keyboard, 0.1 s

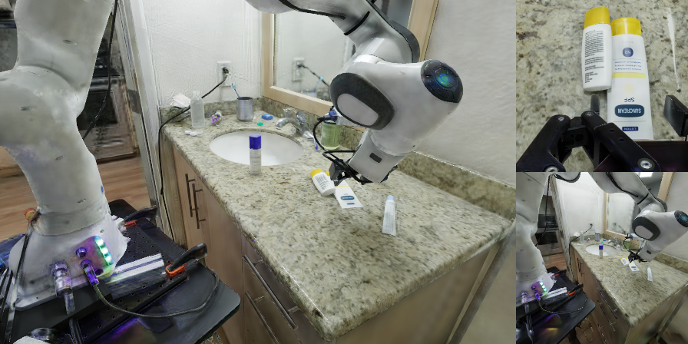R 226 326 613, -8 78 62, 99 1 12, 65. Camera 388, 0 44 90, 100 0 0

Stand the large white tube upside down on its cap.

> a1 f7 w5
